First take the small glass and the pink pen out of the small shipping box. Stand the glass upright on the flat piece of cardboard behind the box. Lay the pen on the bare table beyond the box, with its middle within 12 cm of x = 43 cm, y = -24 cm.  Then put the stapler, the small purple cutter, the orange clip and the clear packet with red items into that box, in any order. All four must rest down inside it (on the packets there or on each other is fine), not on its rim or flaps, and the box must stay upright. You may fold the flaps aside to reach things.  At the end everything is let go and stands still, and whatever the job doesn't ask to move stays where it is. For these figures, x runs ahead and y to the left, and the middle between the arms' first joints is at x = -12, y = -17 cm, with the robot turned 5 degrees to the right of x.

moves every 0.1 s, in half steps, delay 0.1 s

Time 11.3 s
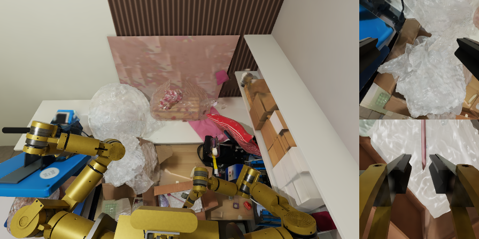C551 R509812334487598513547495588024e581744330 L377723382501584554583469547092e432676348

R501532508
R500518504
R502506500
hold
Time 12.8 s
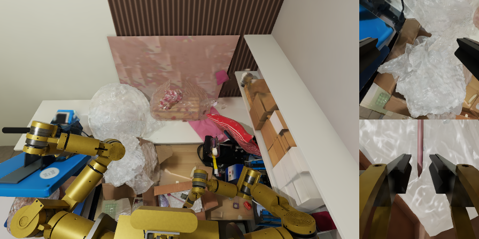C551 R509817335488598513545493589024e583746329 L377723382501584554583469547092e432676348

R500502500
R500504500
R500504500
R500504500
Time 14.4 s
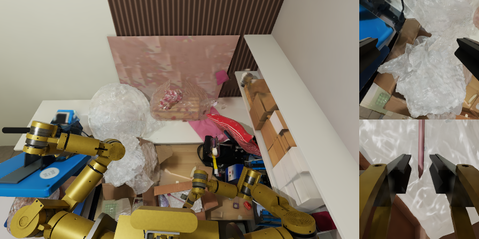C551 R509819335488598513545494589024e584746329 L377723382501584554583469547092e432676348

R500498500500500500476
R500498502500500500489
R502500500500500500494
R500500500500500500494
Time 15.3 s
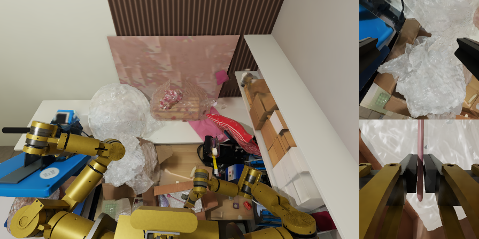C551 R510812333486598512536494593007e584744331 L377723382501584554583469547092e432676348

R499462492502486502494
R496488502
hold
hold
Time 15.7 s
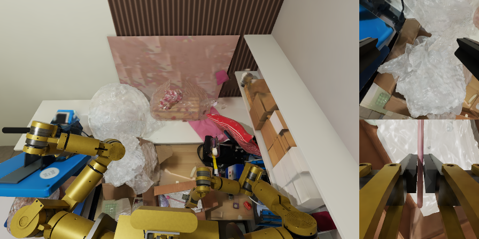C551 R510807332484598512530493595007e584740334 L377723382501584554583469547092e432676348

R503464484502488502494
R504430470502478504494
R501400480504480504494
R499382488504482504494
R493398518502498504494
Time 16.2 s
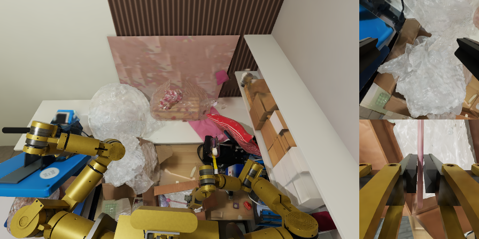C551 R512786327481598511516492598007e580733338 L377723382501584554583469547092e432676348

R493420547502514502494
R493450573498532500494
R490470597496544500494
R493492605494548498494e507468518
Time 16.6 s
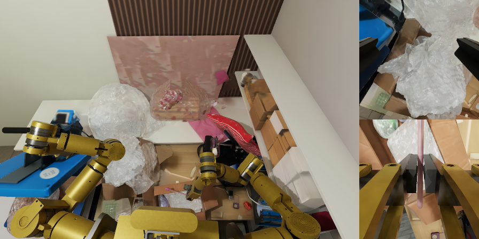C551 R510777340484598513536494593007e576725342 L377723382501584554583469547092e432676348

R491506607494550500494e503476512
R491518613496550500494
R487528613496550500494
R487544605494548500494
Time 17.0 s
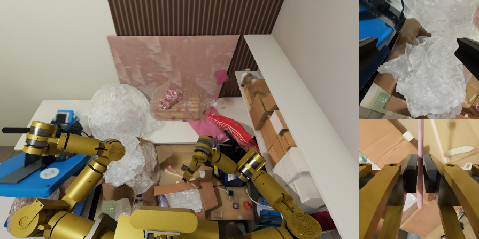C551 R508781366489598515569497573007e575721343 L377723382501584554583469547092e432676348

R484558601494548500494
R487582583496546502494e463514480
R486598563496544502494e462526474
R488608533494538502494
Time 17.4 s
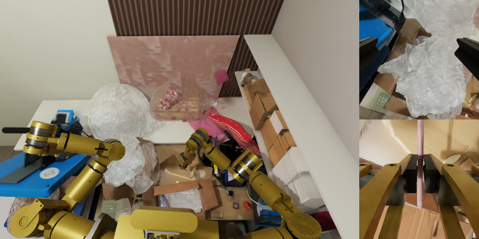C551 R505799387493598516591500540007e569723340 L377723382501584554583469547092e432676348

R491606515496532502494
R496596504496524500494
R498578496496518500494
R498556496498514502494
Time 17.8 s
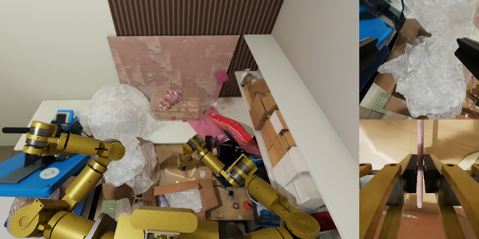C551 R505816390495599516597501525007e565726337 L377723382501584554583469547092e432676348

R500540496498510502494
R500520498
R500504498
R498500498500500500518
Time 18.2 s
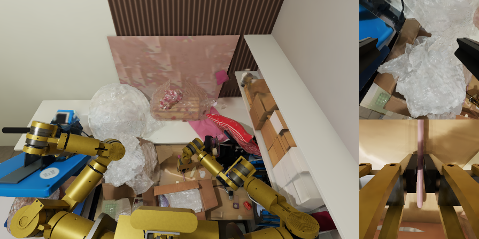C551 R505822389495599515598502520007e564728335 L377723382501584554583469547092e432676348

R498500500500500500518
R498500500500500500514
hold
hold
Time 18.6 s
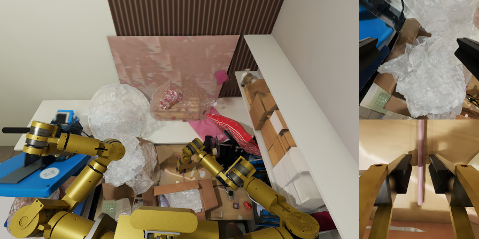C551 R504822389495599515598502520023e564728335 L377723382501584554583469547092e432676348

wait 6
R500476498
R500452498
R498426504500500500529
R498406504500500500529
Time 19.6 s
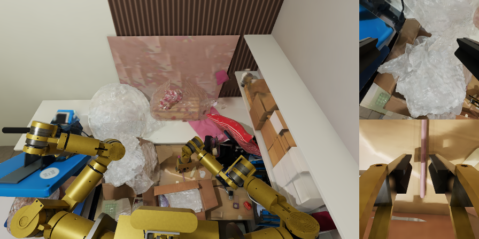C551 R504813388495599514598502521034e564725337 L377723382501584554583469547092e432676348

R498398506502500500518
R499398508
R499410508
R499420508
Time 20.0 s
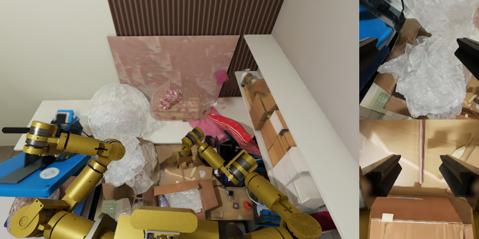C551 R504793389496599515598501520051e563717340 L377723382501584554583469547092e432676348

R498456504
R496486504
hold
Re500510498
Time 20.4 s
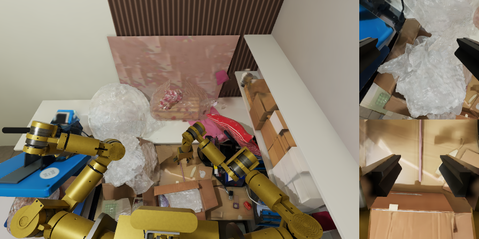C551 R504787389496599515598501520051e563713341 L377723382501584554583469547092e432676348

Re502510498
R500502496
hold
R500498502502498500500e502508498
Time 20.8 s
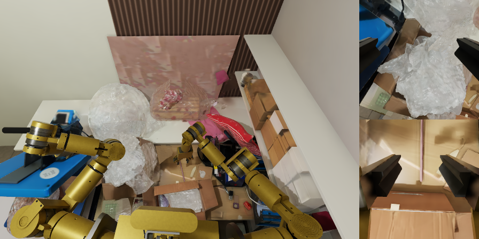C551 R504786389495599515598502520051e563714341 L377723382501584554583469547092e432676348

R502492506504496500500e500510496
R505486512506492500500e498512496
R507478518508488499500e493514492
R514472523508488497500e489516491
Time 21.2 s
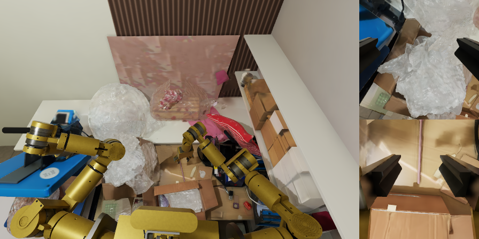C551 R506784392495598519597500526051e562716340 L377723382501584554583469547092e432676348

R522468527508490497500e487516489
R534466530510490497500e487522487
R552468531508492495500e487526485
R568474526506498494500e485524483
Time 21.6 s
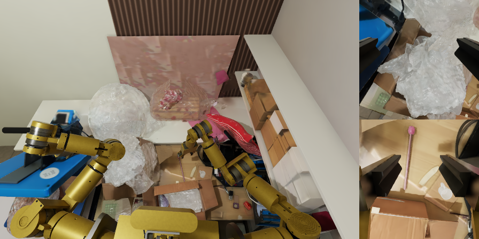C551 R514776399498597526594493534052e560720337 L377723382501584554583469547092e432676348

R585480519502504494500e487526483
R605490505497506492500e487526481
R619502486492510493500e489528481
R628516466486516493500e489526481
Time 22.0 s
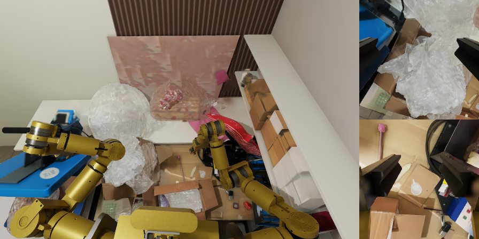C551 R537773401505597524594487531052e557725334 L377723382501584554583469547092e432676348

R633526443482520493500e489526481
R627534420476522496500e491526481
R618540398472522498500e493524482
R605542383468524500500e495524482
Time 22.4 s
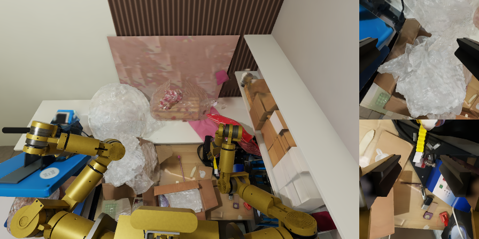C551 R568780382513599503597487519052e555730330 L377723382501584554583469547092e432676348

R584540374468524504500e495522484
R566534372470524506500e495520484
R548528377470522506500e497518484
R531522390474520506500e497516488
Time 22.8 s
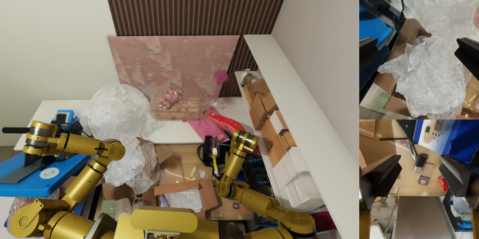C551 R581786359509598481599492507052e554733327 L377723382501584554583469547092e432676348

R520516411480518505500e499514488
R512510433484512505500e499510492
R505504460490508503500e500506496
R501502484e500504496
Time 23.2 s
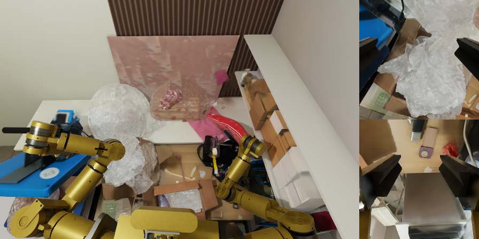C551 R584788345504595470600496499052e554735326 L377723382501584554583469547092e432676348

R502502494
R502500496
R502500496
R500500496
R500500496
R505526490
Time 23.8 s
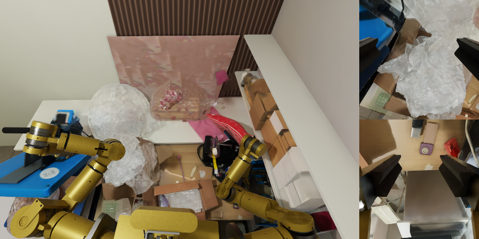C551 R584788344504595469600496499052e554737325 L377723382501584554583469547092e432676348

R509554483500504502500
R512578467498506502500
R517590457496506500500
R515584457496508498500
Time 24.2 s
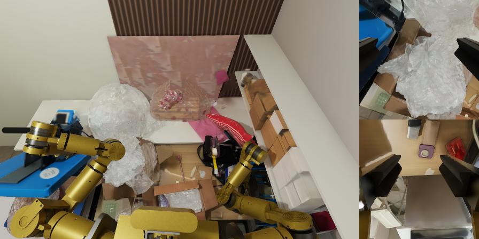C551 R586803339502595469600497496052e555743319 L377723382501584554583469547092e432676348

R514572461496508500500
R510558467498506500500
R506548476500508498500e520538467
R503540482500508500500e526536472
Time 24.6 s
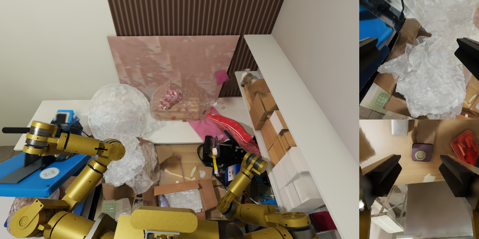C551 R587816333499595469599498489052e556751311 L377723382501584554583469547092e432676348

R513534485
R507526490500504498500
R501522492500506500500
R500512494e519518489
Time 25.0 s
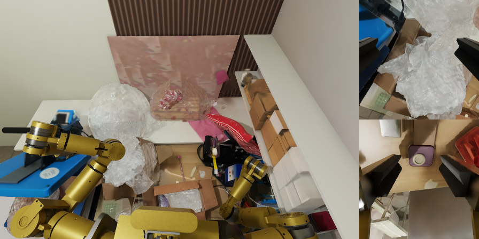C551 R589822332499595470599496486052e559755307 L377723382501584554583469547092e432676348

R500504496e520516493
R508502497
hold
hold
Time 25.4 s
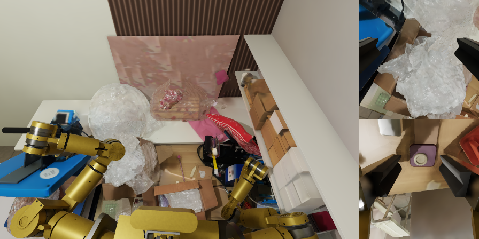C551 R589823331498595469599497485052e561757306 L377723382501584554583469547092e432676348

hold
R502500502
R504502502500502498500
R502502502
R500500502e520512497
R502500502e526514498
R510504501
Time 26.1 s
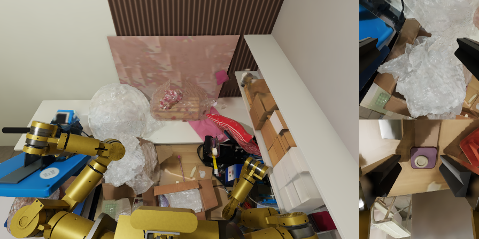C551 R589823332499595469599496484052e563758306 L377723382501584554583469547092e432676348

R506502504500502498500
hold
R500502500
Re514508497
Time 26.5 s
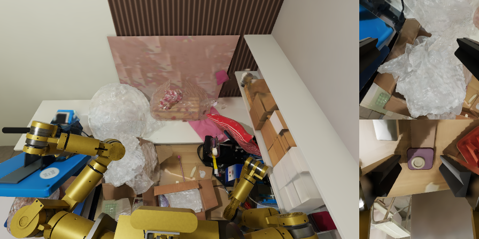C551 R589823332499595469599496483052e565759306 L377723382501584554583469547092e432676348

R500502500e518510497
R506504500
R500504500
R498504500
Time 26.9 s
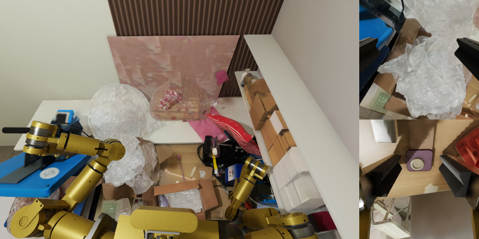C551 R590824332499595469599496484052e566759306 L377723382501584554583469547092e432676348

R498504500
R498504500
R500500500
hold
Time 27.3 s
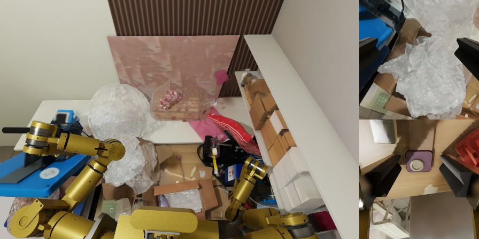C551 R590824332499595469599496484053e566760306 L377723382501584554583469547092e432676348

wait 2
R498496500
R500490500
R500494500500498500460
R498500500500498500460
R498500500500500500461
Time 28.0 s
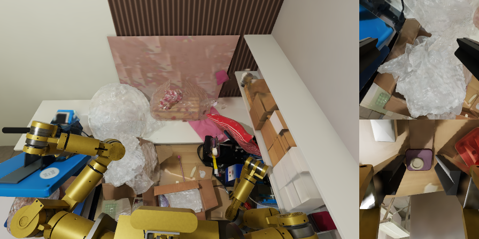C551 R590823332499595469599496484034e566760306 L377723382501584554583469547092e432676348

R498500500500500500467
R500500500500500500467
R500500500500500500467
R496486502502508500490
R496472504504518498490
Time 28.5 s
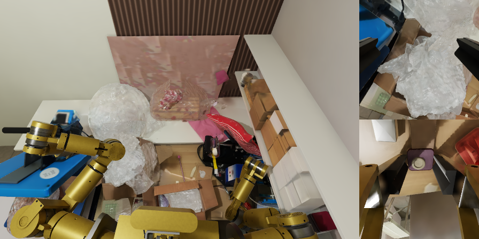C551 R590822332499595469598495483034e566759307 L377723382501584554583469547092e432676348

R489456513504518496490
R481446515502516494490
R477444520500512494490
R475446522498506494490
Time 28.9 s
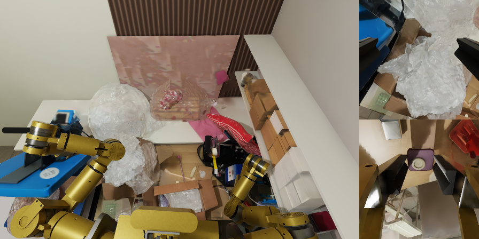C551 R587812334499595470595491470034e564756311 L377723382501584554583469547092e432676348

R485470515e477474520
R495492508e484486505
R494498500
hold
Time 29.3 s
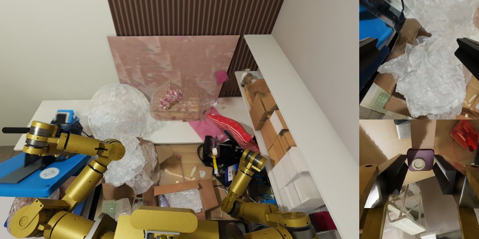C551 R585808336501595469594489469034e560751314 L377723382501584554583469547092e432676348

hold
R468480506496496498490
R437460514490492495490
R411440524488486493490
R397430525488484493490
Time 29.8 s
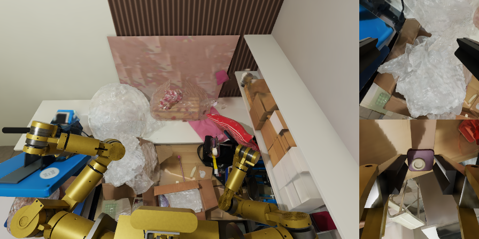C551 R574801338506592463595483474034e554744317 L377723382501584554583469547092e432676348

R391426525490484495490
R391426521490484497490
R389428513490482499490
R392432509492480499490
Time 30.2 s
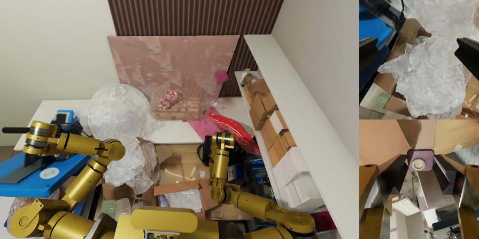C551 R551786341514588455596478486034e546728323 L377723382501584554583469547092e432676348

R395442495494480502490
R395450483496478506490
R406468470498480506490
R419482459503482508490
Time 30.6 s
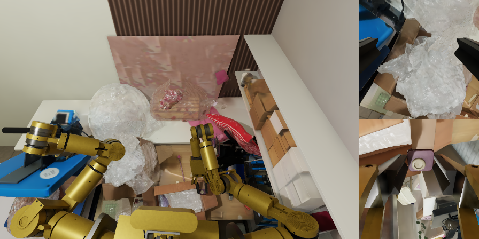C551 R527776337516587454598482500034e544718327 L377723382501584554583469547092e432676348

R433500450505484510490
R443514448507486510490
R447536447515488509490
R449554451523488511490
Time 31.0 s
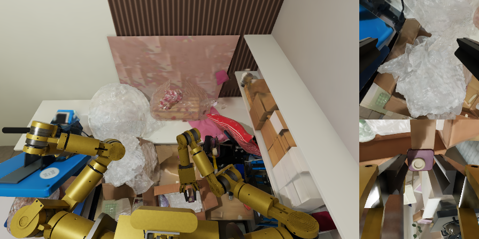C551 R512779326513591462599489509034e545723324 L377723382501584554583469547092e432676348

R454582473531488512490
R458604495537492512490
R466608498529496510490
R474608500520496507490e536560474
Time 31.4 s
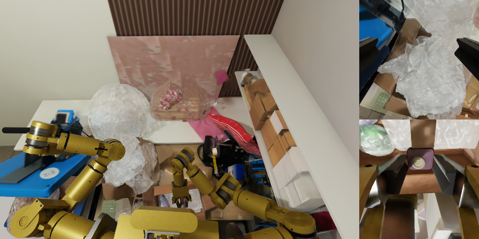C551 R501798324505599486599496514034e548737315 L377723382501584554583469547092e432676348

R486594499512498503490e535542490
R498578502508498499490
R498556498
R498540494500500500490
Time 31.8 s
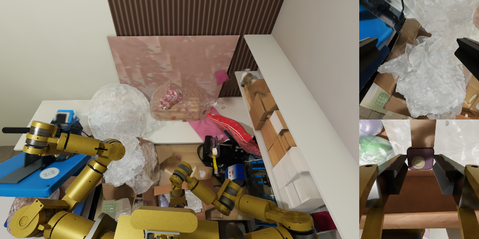C551 R498814325503600493599498514034e553744311 L377723382501584554583469547092e432676348

R500520498
R502506498e509500509
R502502500500500500514e507498510
R504500504502500500514
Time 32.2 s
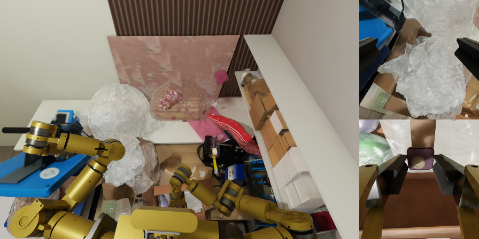C551 R498817324503600493599498514035e554746311 L377723382501584554583469547092e432676348

R500500500502500500512
hold
hold
hold
